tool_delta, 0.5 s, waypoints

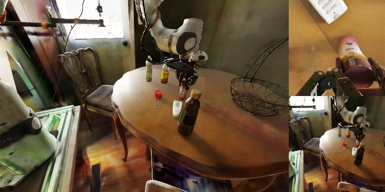R 249 324 604, 12 99 7, -56 1 83, 50. Camera 414, 1 55 83, 100 -1 0

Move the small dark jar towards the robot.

R500499440500500500460
